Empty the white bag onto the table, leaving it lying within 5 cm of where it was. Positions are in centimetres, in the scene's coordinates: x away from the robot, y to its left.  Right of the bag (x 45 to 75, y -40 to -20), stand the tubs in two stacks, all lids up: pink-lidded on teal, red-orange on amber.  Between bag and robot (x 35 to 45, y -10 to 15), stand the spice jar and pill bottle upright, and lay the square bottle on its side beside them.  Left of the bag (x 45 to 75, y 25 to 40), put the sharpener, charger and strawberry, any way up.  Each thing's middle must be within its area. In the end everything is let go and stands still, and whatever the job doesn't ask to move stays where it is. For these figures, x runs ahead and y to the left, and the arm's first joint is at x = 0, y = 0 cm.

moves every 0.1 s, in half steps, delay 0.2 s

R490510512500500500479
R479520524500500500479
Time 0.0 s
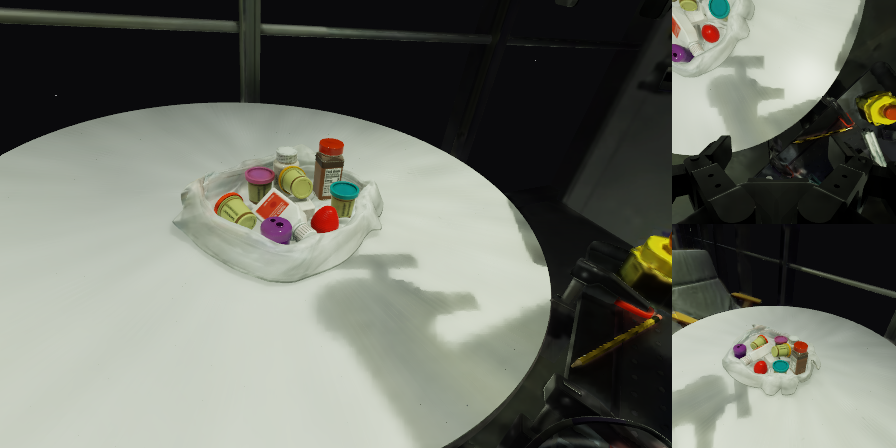C534 R560504348499600501598501518085

R457540547500498500481
R445554562500496500500
R428572580498492498500
R421578590498488498500
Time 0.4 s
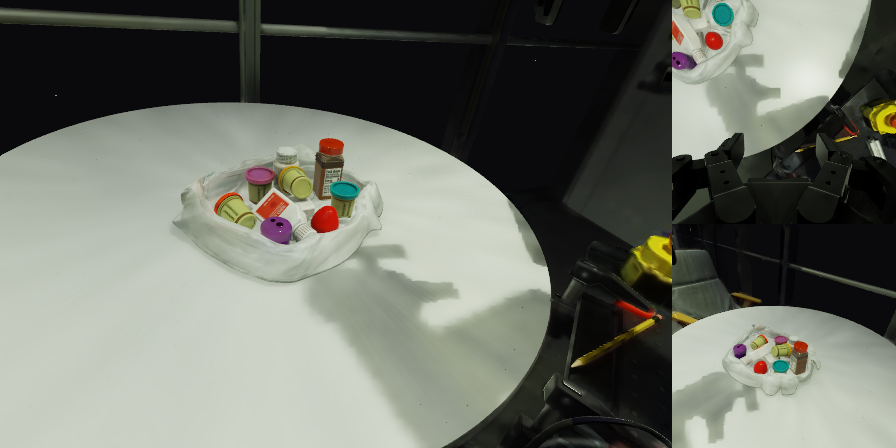C534 R555508354499600502598501518064

R416584595498486498500
R416582595500486500500
R416582593500486498500
R416582593498486498500
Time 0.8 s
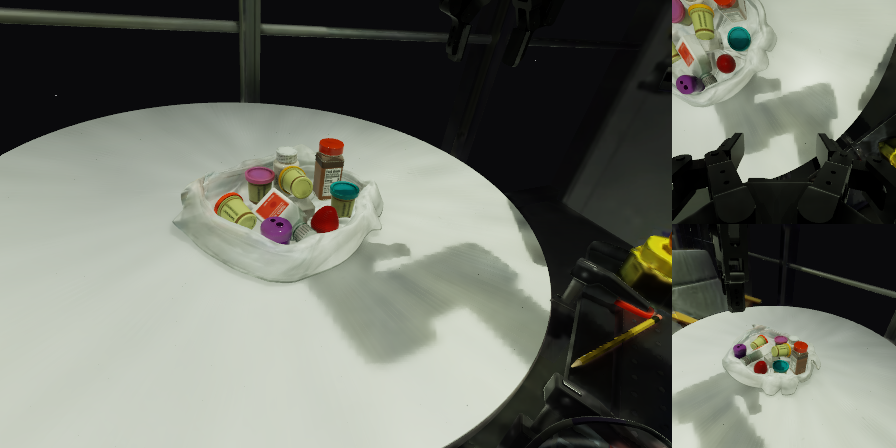C534 R542522370499600501597501525064

R416584593498486498500
R416584595498486500500
R416584595500486500500
R416584593498486498500
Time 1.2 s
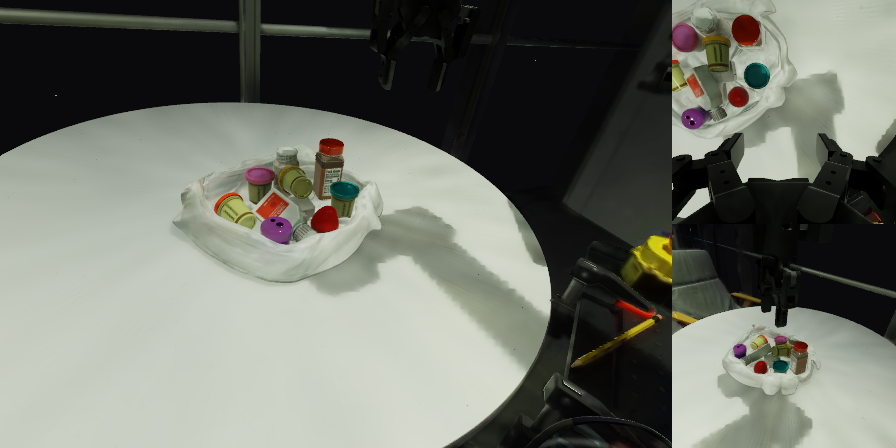C534 R526536387499600501595500533064

R421578586498490498500
R428572579498492498500
R448554557
R462542541
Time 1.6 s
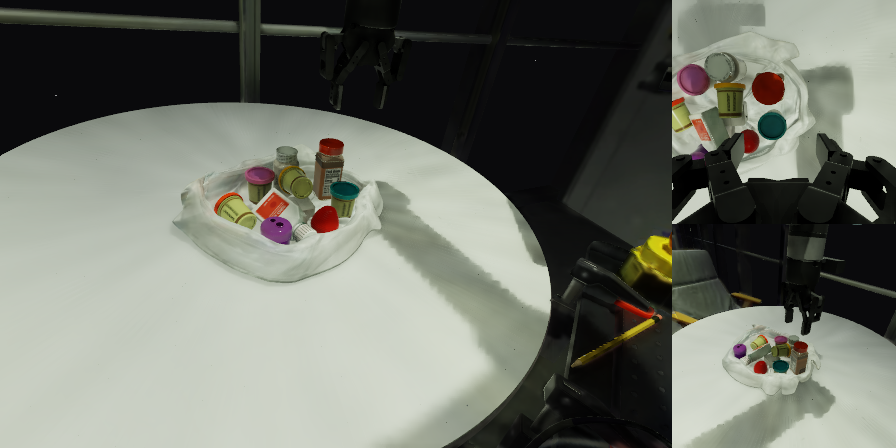C534 R512549404500600500592500539064

R481524517
R491514506
R499506496
R499504496
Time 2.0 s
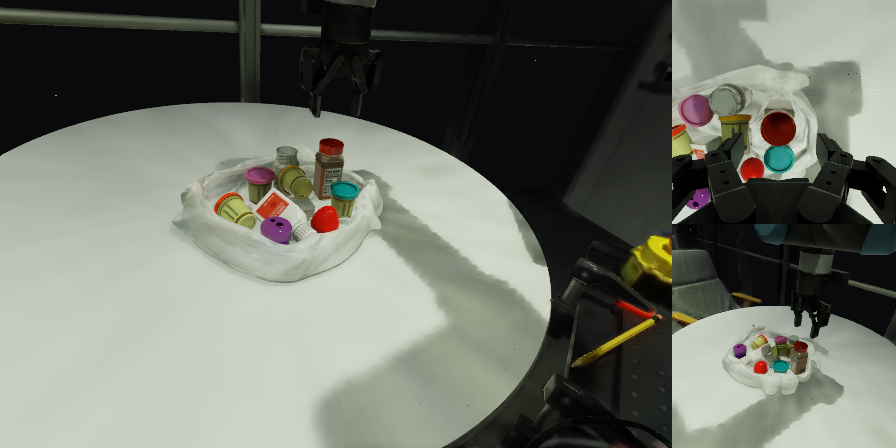C534 R506555411500600500591500540064

R499504496
R499506496
R501504496
R502504498
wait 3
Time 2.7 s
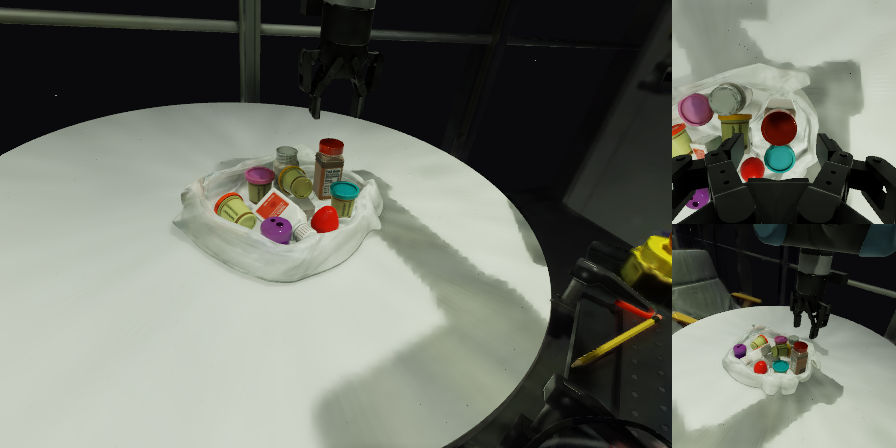C534 R506556411500600500591500541064

R497522496
R495544495
R495560495
R498558498
R500546500
R500534500
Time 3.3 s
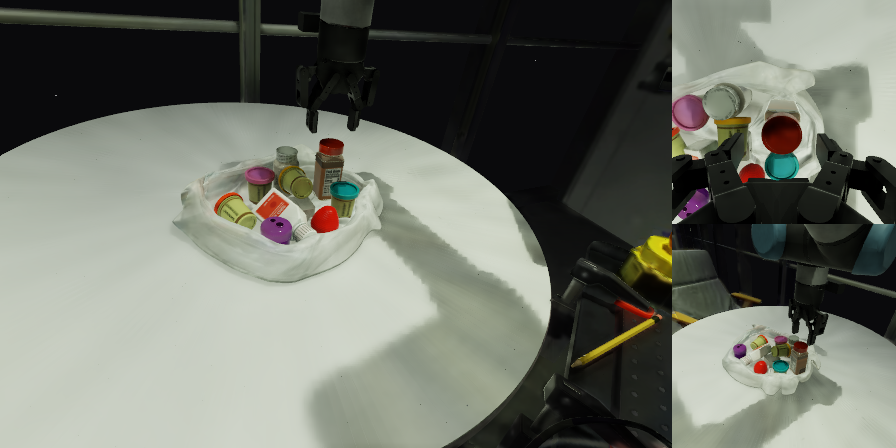C534 R505563410500600500591500541064

R500518500500500500486
R500508500500500500486
R500500500500500500460
R500500498500500500460
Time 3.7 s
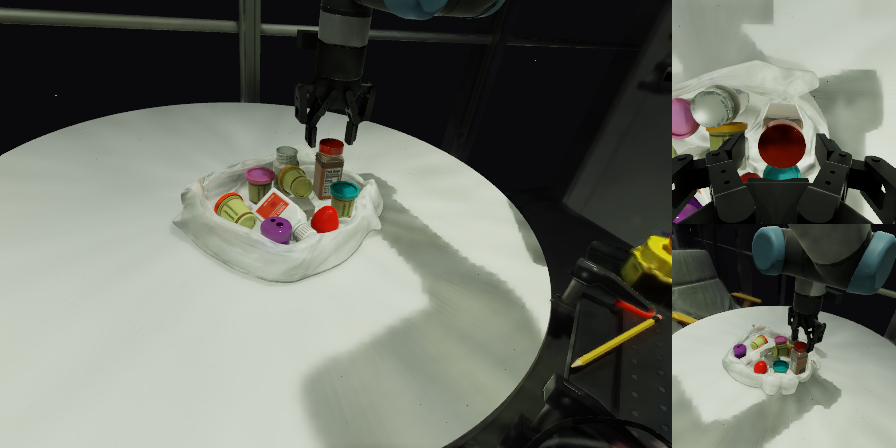C534 R505568411500600500591500541057

R500496498500500500460
R500494498500500500460
R497484494500500500460
R495476493500500500460
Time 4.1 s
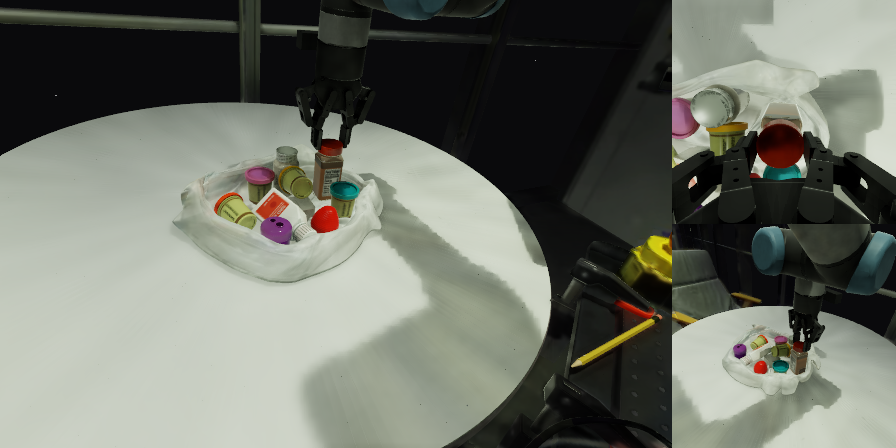C534 R505568410500600500591500541040

R490458489
R488446490
R491454493
R494474499
